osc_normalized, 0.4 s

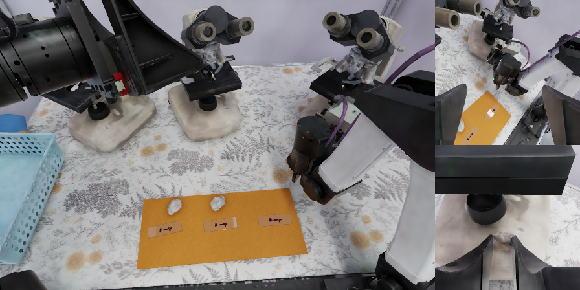R 365 -319 81, 68 -73 -5, -73 -68 -5, 22. L 217 42 398, 59 -80 -10, -67 -56 49, 87. Camera -47 -2 571, 61 -2 -79, -5 -100 -1

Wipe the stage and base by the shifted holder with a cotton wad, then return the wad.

[0.181, 0.137, 0.003, 0.005, 0.003, -0.017, 1.00, 0.000, 0.000, 0.000, 0.000, 0.000, 0.000, -1.00]
